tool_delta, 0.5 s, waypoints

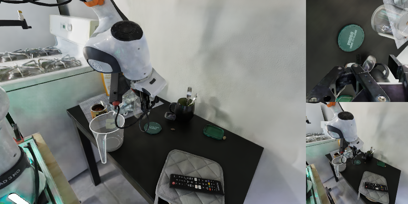R -14 343 530, 13 88 46, -8 -46 89, 50. Camera 513, 2 53 85, 100 -3 0

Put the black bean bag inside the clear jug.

R443504556489486525505
